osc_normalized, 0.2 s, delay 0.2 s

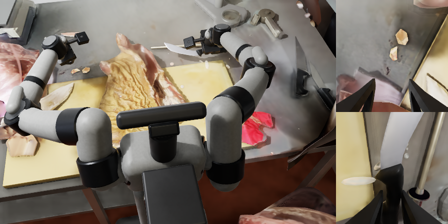R 624 -281 79, 35 0 -94, 94 2 35, 24. L 613 296 131, 41 -7 -91, -86 -36 -36, 43. Camera -364 48 1040, 58 -9 -81, -16 -99 0

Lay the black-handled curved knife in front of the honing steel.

[0.054, 0.001, -0.085, -0.004, -0.030, 0.027, 1.00, 0.000, 0.000, 0.000, 0.000, 0.000, 0.000, 0.02]
